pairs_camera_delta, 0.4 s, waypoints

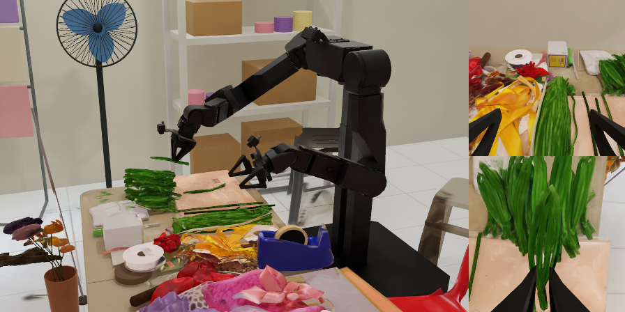R -208 10 1957, -39 90 18, -35 -33 88, 13. L 9 71 1686, -88 44 -17, -33 -31 89, 99. Camera 821, 0 -94 -34

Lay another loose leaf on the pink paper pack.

R: position x=+81 y=+15 z=+52 rotation rx=+2.1 ry=-1.0 rz=-6.2 grip=-13 | L: position x=+1 y=+2 z=-1 rotation rx=+0.0 ry=+0.0 rz=+0.1
